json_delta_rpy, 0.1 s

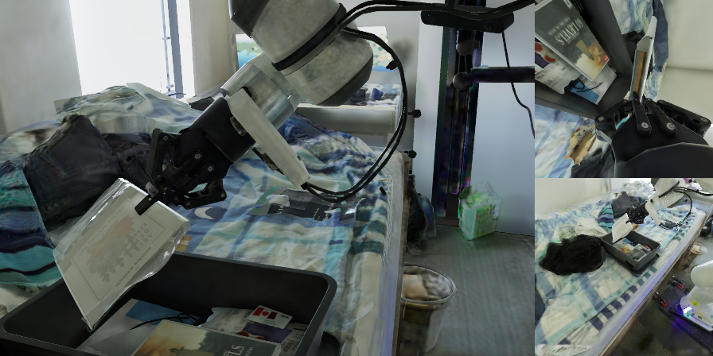R 564 9 253, 50 60 -62, 41 47 78, 8. Camera 206 490 521, 35 -86 -36, -92 -38 0

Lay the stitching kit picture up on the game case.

{"arm": {"position": {"x": -4.2, "y": -1.6, "z": -0.4}, "rotation": {"roll": 0.3, "pitch": 0.0, "yaw": 3.9}, "grip": 0.00}}
